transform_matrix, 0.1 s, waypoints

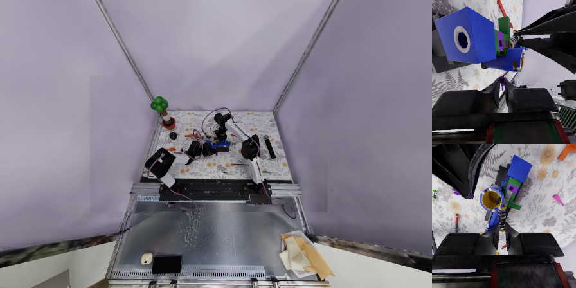R 356 -37 108, -13 32 -94, 94 35 -2, 15. L 270 5 83, 48 -79 -39, 2 -44 90, 9. Camera -175 -4 972, 50 0 -87, 1 -100 0
right matrix: -0.323 0.937 -0.134 0.356 0.882 0.349 0.316 -0.037 0.343 -0.016 -0.939 0.108; gripper: 0.015
left matrix: 0.879 0.018 0.476 0.270 0.435 -0.436 -0.788 0.005 0.194 0.900 -0.391 0.083; gripper: 0.009

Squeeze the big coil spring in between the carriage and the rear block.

right matrix: -0.177 0.982 -0.064 0.352 0.918 0.189 0.349 -0.036 0.355 0.003 -0.935 0.109; gripper: 0.000
left matrix: 0.878 0.022 0.479 0.269 0.440 -0.432 -0.787 0.005 0.190 0.902 -0.389 0.082; gripper: 0.000
